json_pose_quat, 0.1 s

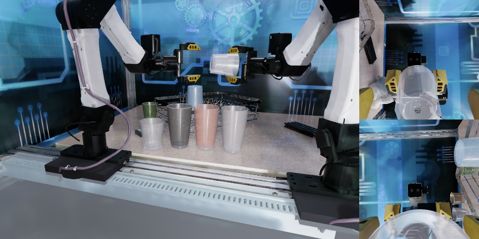R 371 -30 265, 44 90 -1, -1 0 -100, 78. L 357 88 273, 50 -87 1, -1 0 100, 90. Camera -508 -101 294, 92 28 -27, 29 -96 0
{"right": {"position": [0.371, -0.030, 0.265], "rotation": [0.688, -0.691, 0.160, -0.157], "gripper": 0.078}, "left": {"position": [0.357, 0.088, 0.273], "rotation": [0.685, 0.681, 0.180, 0.185], "gripper": 0.090}}

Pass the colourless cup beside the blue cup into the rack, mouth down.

{"right": {"gripper": 0.037}, "left": {"position": [0.353, 0.080, 0.272], "rotation": [0.675, 0.681, 0.197, 0.204], "gripper": 0.091}}
